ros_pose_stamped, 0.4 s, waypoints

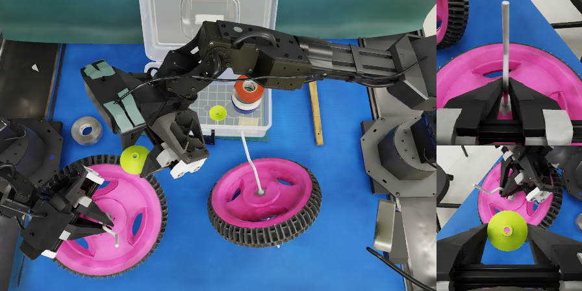R -112 98 344, -39 56 -73, 82 58 0, 42. L -185 183 185, -23 -65 -72, -83 52 -20, 2. Camera -266 -23 805, 35 1 -93, 0 -100 -1
right_pose: {position: {x: -0.1119, y: 0.0984, z: 0.3437}, orientation: {x: -0.428, y: -0.826, z: -0.169, w: 0.326}}
right_gripper: {position: 0.0417}
left_pose: {position: {x: -0.1855, y: 0.1835, z: 0.1853}, orientation: {x: 0.417, y: -0.829, z: 0.258, w: 0.270}}
left_gripper: {position: 0.0023}

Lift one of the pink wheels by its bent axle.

right_pose: {position: {x: -0.1140, y: 0.0976, z: 0.3483}, orientation: {x: -0.427, y: -0.825, z: -0.173, w: 0.328}}
right_gripper: {position: 0.0354}
left_pose: {position: {x: -0.1846, y: 0.1684, z: 0.2116}, orientation: {x: 0.524, y: -0.729, z: 0.343, w: 0.276}}
left_gripper: {position: 0.0000}
